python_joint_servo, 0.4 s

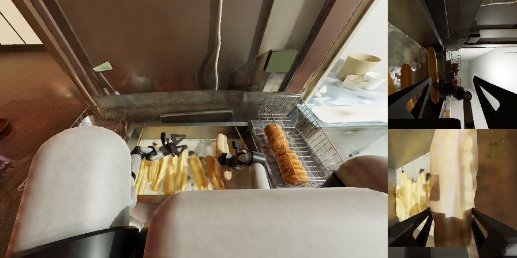R joints 25 -5 4 -110 4 64 -15, 457 -106 139, 46 38 -80, -6 -89 -45, 71. L joints -6 22 -4 -64 66 56 -54, 522 118 251, 49 -87 -1, -1 -1 100, 88. Torso joints 720. Base. Camera 63 63 841, 68 0 -73, -1 -100 -2
right.servo_j([0.430, -0.084, 0.067, -1.927, 0.068, 1.118, -0.269])
right.gripper.move(0.071)
left.servo_j([-0.101, 0.385, -0.070, -1.110, 1.160, 0.970, -0.935])
left.gripper.move(0.088)
torso.move(0.720)
base.move(0.000, 0.000, 0.000)

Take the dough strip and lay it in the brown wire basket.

right.servo_j([0.432, -0.088, 0.078, -1.949, 0.146, 1.149, -0.290])
right.gripper.move(0.067)
left.servo_j([-0.118, 0.360, -0.083, -1.061, 1.135, 0.960, -0.980])
left.gripper.move(0.090)
